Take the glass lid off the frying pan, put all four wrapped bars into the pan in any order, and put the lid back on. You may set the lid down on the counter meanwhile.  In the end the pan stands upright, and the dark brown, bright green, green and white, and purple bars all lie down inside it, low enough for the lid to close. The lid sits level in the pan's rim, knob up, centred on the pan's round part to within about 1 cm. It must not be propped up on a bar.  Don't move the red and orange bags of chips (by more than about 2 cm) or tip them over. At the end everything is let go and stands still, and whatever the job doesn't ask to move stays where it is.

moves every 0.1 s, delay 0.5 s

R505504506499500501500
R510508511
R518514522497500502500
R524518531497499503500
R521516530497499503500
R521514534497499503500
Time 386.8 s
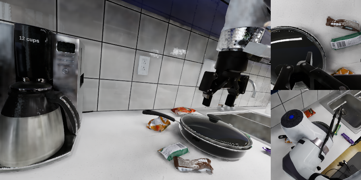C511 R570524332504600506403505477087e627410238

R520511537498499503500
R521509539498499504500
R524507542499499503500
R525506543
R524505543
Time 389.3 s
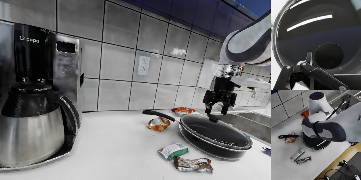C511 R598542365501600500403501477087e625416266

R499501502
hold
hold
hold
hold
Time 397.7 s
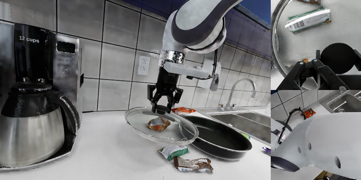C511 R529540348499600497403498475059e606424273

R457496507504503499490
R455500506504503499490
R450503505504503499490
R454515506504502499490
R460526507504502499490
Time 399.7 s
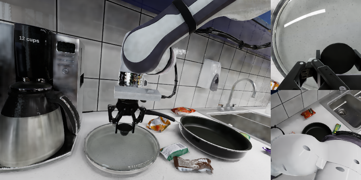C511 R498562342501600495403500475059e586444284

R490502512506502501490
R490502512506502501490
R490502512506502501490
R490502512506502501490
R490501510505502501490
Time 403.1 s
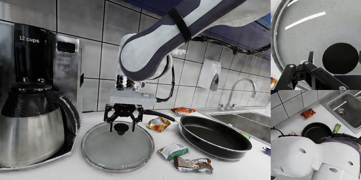C511 R496565345500600501403500477081e584446285

R549478474497475498479
R552487472497474498488
R551490472498473499500
R550491473499473500500
R549490474500473500500
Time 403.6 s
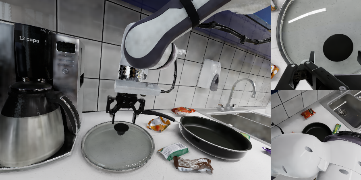C511 R496557347498600503404499472078e587442283

R548489474500473501500
R548489475500472501500
R547489475500472501500
R547489475500473501500
R546488475500473501500
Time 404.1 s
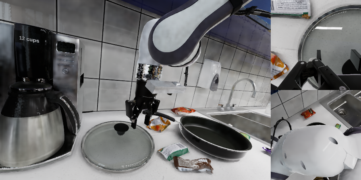C511 R514554341500600500419500441057e598431279

R545488475500473501500
R544488476500473502500
R544488477500474502500
R544489478500474502500
R542491479500475501500
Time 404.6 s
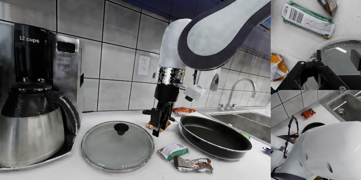C511 R531554336501600500444500417057e607423273

R537493481501477501500
R530494483501481502500
R518493487501487502500
R512496490501491502500
R507499493501493502500
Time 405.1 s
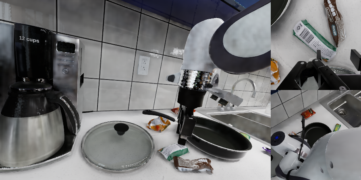C511 R547554330500600499475499403057e614417265

R505501494500494502500
R505502495500495502500
R504501497500496502500
R503501497500496502500
R502501498500496502500
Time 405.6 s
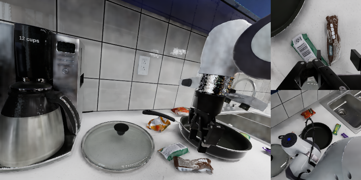C511 R557555326501600500494500400057e617415259

R501502498500496502500
R500500499500497502500
R498499500
R497497501
R496496501
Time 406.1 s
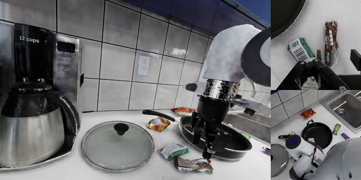C511 R560558324501600499500499400057e618415259

R496496501
R496496501
R496496501
R497496501
R497497501
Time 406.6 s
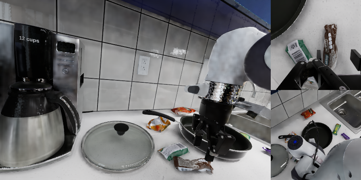C511 R561559324500600500502500400057e618415259

R498497501
R499497501
R499497501
hold
hold
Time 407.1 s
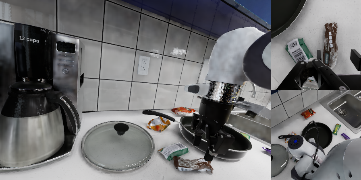C511 R561559324499600499503499400057e618414259

hold
hold
hold
hold
hold
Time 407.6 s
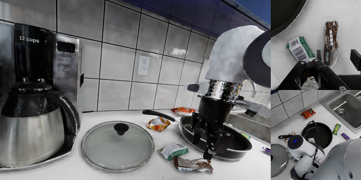C511 R560558324498600500503500400057e618414259

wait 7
R498508501500500499492
R497515501500500499492
R495526502500500499494
R493536503
R492541505
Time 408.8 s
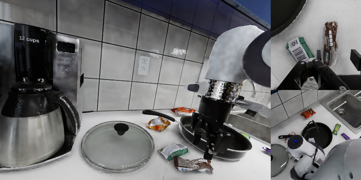C511 R560558324499600499503499400057e618414259

R491542506
R492538505
R492532505
R492523504502500502460
R492515504503500502460
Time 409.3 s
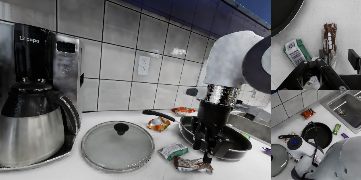C511 R561562323501600498503498400049e617416262

R492510504503500501460
R493508504503500501463
R494508503503500501472
R495508503502500501476
R495508502502500501476
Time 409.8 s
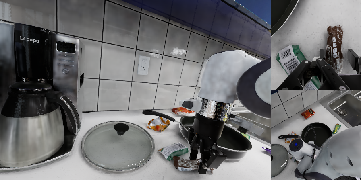C511 R560571324500600497503497400041e615420271

R496508501501501501476
R497508500
R498507499
R498507499
R498506499
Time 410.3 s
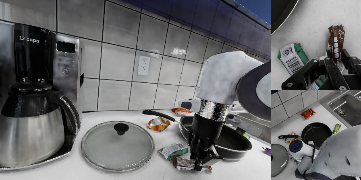C511 R559572325500600499503499400024e614420271

R498497499
R498487499
R499469499
R501450499
R516437508499505500490
R532430516499510499490
R543445522499514498490
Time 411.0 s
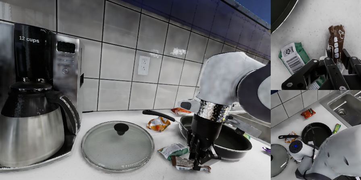C511 R559572325500600500503500400024e614420271

R548463523499515499490
R546480521498515499490
R545491520497516500490
R543495520497517500490
R540494521497518500490
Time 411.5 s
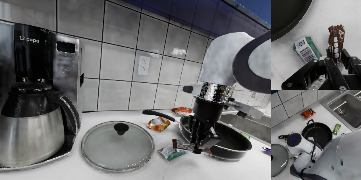C511 R560558330498600501495501400023e617416263

R537500522497518500490
R535507523497518500490
R531512521497516500490
R523523516497511500490
R515530512498507500490
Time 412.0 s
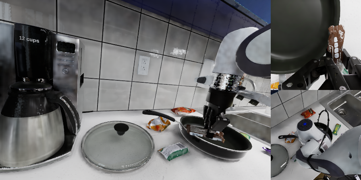C511 R577552341499600502475502403023e622414260

R508531509499505500490
R503530506499503501490
R501525504
R501519504
R501515504
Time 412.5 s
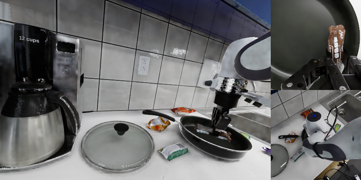C511 R589556349500600501457501410023e624416265

R502510504
R501508503
R501507503
R501507503
R501508502
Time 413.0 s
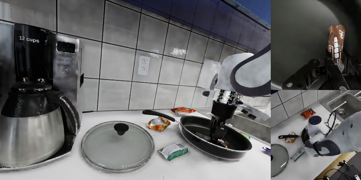C511 R590566350499600499454499411023e623419274

R501507502
R501504502
R501501502
R501501502
R501501502
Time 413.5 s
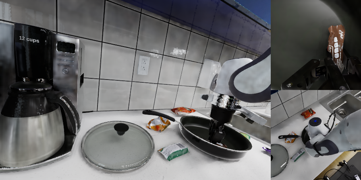C511 R590570350499600499454499411023e623421277

R501501502
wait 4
R500501500500500500514
R500500500500500500511
R500500500500500500511
R500498500500500500505
R500486500
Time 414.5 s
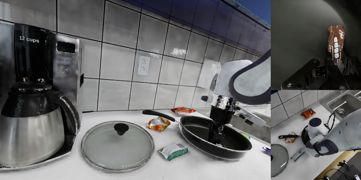C511 R590571350499600500454499411023e623422278

R499475499
R502455498
R506436494499501499500
R520436489498505499535
R532444485498507500535
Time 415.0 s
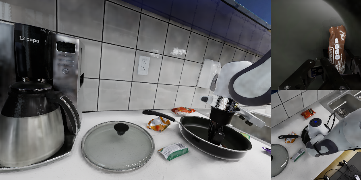C511 R591572351499600500454499411034e623422278

R541456480498509500533
R533472478498506501524
R535482476497507501515
R537488475497508501507
R542490475497510501500
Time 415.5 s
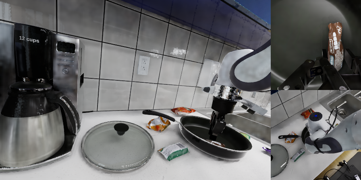C511 R593560354500600502451501413041e625418272

R535490477498508501500
R536490478498508502500
R536489478498509502500
R541489478499510502500
R533490480499508502500
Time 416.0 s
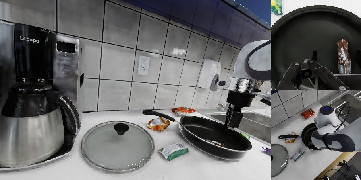C511 R607553353501600502441502420070e628414263

R533490480499509502500
R534490480500509503500
R538490480500511503500
R530490482500508503500
R531490483500508502500
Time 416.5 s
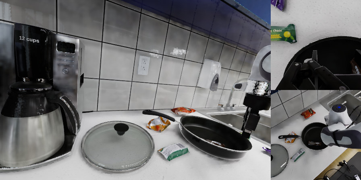C511 R624553351502600501430502428070e631413260

R532490483500509503500
R536491483500510503500
R529491483500509503500
R530493483500509502500
R528494484500508502500
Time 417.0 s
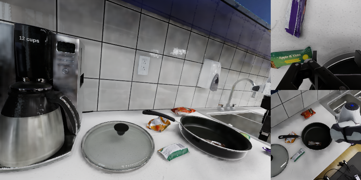C511 R639553348502600500421501438070e634413258

R527495485500508502500
R525495486501507502500
R518500488501506502500
R511504490501504502500
R505507492501502502500
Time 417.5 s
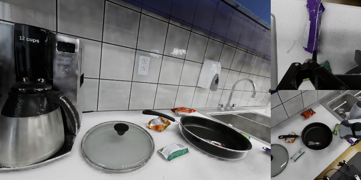C511 R654553346502600500414501449070e636413257

R502509494
R501509494500501502500
R501508495
R501506495
R501505496501501502500
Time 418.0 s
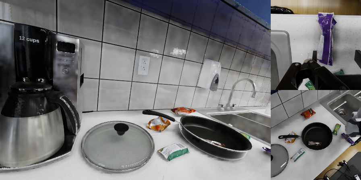C511 R665554343502600500409502458070e639413257

R500504497
R498501497
R497500497
R496498498
R495497498
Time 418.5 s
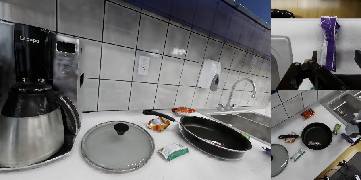C511 R667557342502600499409501460070e640414260

R495497498
R495497498
R495497498
R496497498
R496497497
R497497497
R497497497
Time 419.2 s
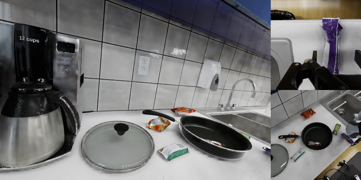C511 R668559342502600500408501460070e640414261

R498497498
R498497499
R498498500
hold
hold
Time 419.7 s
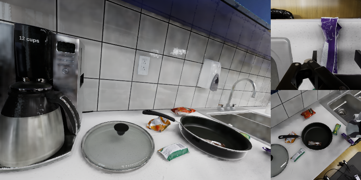C511 R668559342500600500408500460070e640414261

hold
hold
hold
hold
R501509502500499500500
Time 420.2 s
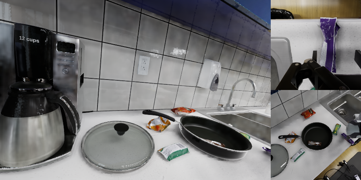C511 R667558341500600501408500460070e640414260

R501516504
R501527506500498500500
R502536508499497500500
R502540507499497500500
R502541507
R502535508
R502529509
R502520511500499500460
R502513511500499501460
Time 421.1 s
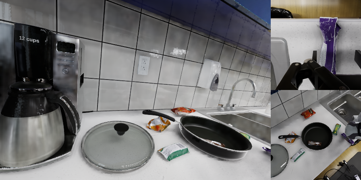C511 R667563341500600501409500458070e640415263

R502508510500499501460
R502506510501499500460
R502506508500499500460
R501506507500499500460
R501506506500499500470
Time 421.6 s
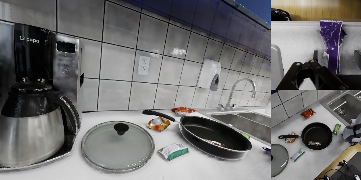C511 R667572341500600500409500458062e642418271

R501506504500499500473
R502506502500499500473
R502506500500500500473
R502506500
R502505500
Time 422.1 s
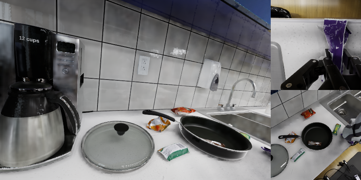C511 R667572343500600500410500457026e643419273

R501505499
R501505499
R501496499
R501486499
R500467500
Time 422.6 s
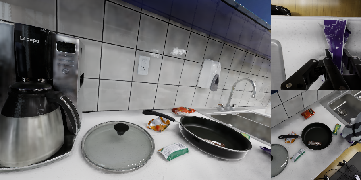C511 R667573344500600501410500457026e642419273

R498449499
R484435503499506501490
R471428507499512500490
R459443510498516500490
R453461511498518499490
R456478509497518499490
R459489509497519498490
R461493511497520498490
R464494512497519498490
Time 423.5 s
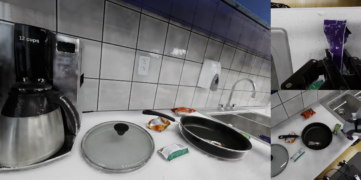C511 R663559349498600502407499462026e640416265

R464496514496519498490
R463496516496519498490
R465497516496518498490
R464497517496519497490
R464497517497519497490
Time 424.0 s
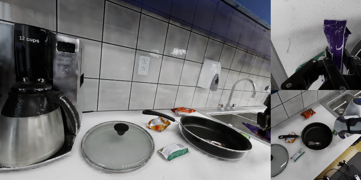C511 R645552355498600503401498484026e635414262

R465497517497519497490
R464497517497519497490
R464497518496519497490
R466497517496518497490
R467503518497518497490
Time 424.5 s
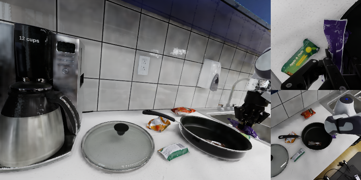C511 R629552362497600503400497506026e633416266

R467508518497519496490
R471511515497517496490
R480522511497513496490
R489527508497509496490
R497528506498507496490
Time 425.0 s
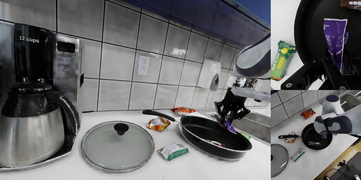C511 R613552369497600503404496528026e629418273

R502526506499505496490
R504522505500503496490
R504517504501502496490
R505512504501501496490
R505507503501501496490
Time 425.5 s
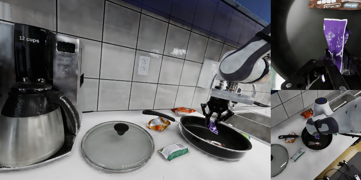C511 R602558373497600501409497542026e626423280

R505504503501501496490
R505504503501501496490
R505504502501501496490
R505506502501502496490
R506504502501502496490
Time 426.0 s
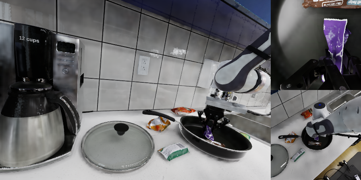C511 R601568374497600499411498545026e625428287

R506502502501501497490
R506502501501501497490
R506502501501501497490
R506502500500501496490
R506502500500501496490
